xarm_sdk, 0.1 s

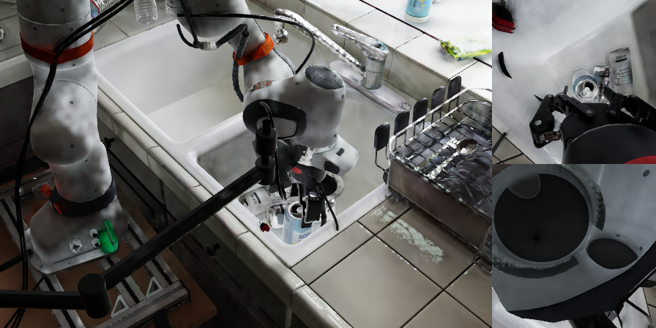R 355 -264 -79, -6 1 -100, 42 91 -2, 86. Camera -201 -838 832, 42 58 -70, 81 -58 0
arm.set_servo_cartesian([355.0, -264.3, -79.2, -178.9, -3.1, 155.0])
arm.set_gripper_position(832)

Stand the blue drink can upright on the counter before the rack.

arm.set_servo_cartesian([354.9, -261.0, -113.0, -179.8, -2.2, 155.1])
arm.set_gripper_position(835)
